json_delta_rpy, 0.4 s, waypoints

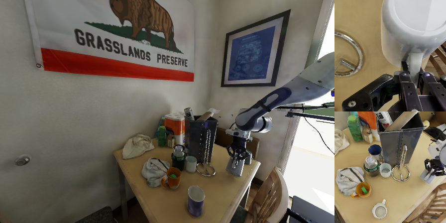R 450 -151 118, -3 23 -97, -99 -16 0, 13. Camera 255 565 571, 77 -60 -21, -61 -79 2

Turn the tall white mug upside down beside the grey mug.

{"arm": {"position": {"x": -9.8, "y": -23.2, "z": -7.6}, "rotation": {"roll": -23.5, "pitch": -3.6, "yaw": 2.5}, "grip": 0.00}}
